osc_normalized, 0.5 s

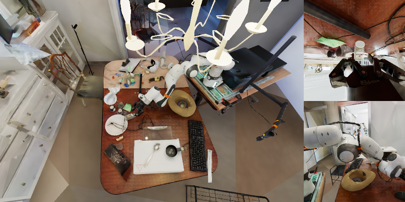R 898 -31 72, 79 8 -61, -12 99 -2, 58. Camera 991 578 1195, -24 -49 -84, -90 43 0

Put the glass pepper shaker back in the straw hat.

[0.027, 0.001, -0.100, 0.007, -0.001, 0.016, -0.29]
